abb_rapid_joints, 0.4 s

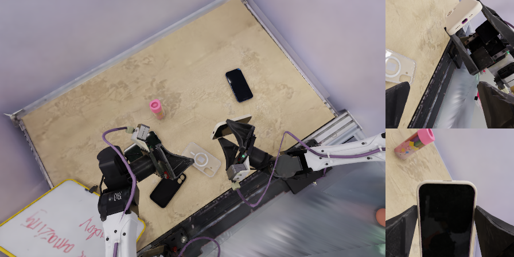R joints 69 62 13 47 39 -56, 230 -87 192, 88 48 -4, 29 -46 84, 75. L joints -17 81 52 -19 63 -21, 235 70 205, 2 -94 -33, -40 -31 86, 90. Camera 185 62 837, 17 -11 -98, -54 -84 0
T_ROB_R: MoveAbsJ [68.9,62.0,12.9,47.3,39.4,-55.9], vmax, fine, tool0;
T_ROB_R: g_MoveTo 74.9;
T_ROB_L: MoveAbsJ [-16.7,80.6,52.5,-18.8,63.3,-21.4], vmax, fine, tool0;
T_ROB_L: g_MoveTo 89.7;

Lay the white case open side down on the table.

T_ROB_R: MoveAbsJ [74.6,61.7,16.0,50.9,28.5,-75.0], vmax, fine, tool0;
T_ROB_R: g_MoveTo 57.7;
T_ROB_L: MoveAbsJ [-20.2,82.6,43.4,29.1,64.3,-74.2], vmax, fine, tool0;
T_ROB_L: g_MoveTo 90.2;
